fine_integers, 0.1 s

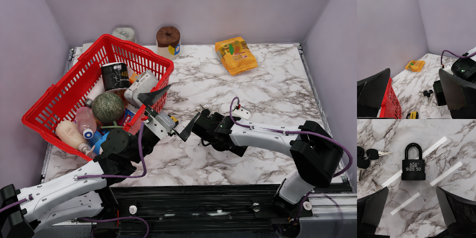R 243 -137 56, 56 -39 -73, -56 -83 1, 103. L 213 40 361, 63 -70 34, -64 -72 -28, 104. Camera -162 56 938, 49 -1 -87, -2 -100 0
24255,-13676,5587,26070,-7946,10313,10344,21304,4049,36090,13376,-8592,21956,10400

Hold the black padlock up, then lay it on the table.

24752,-14111,6253,25328,-8106,10928,10372,20979,4325,36495,12989,-8595,22261,10400
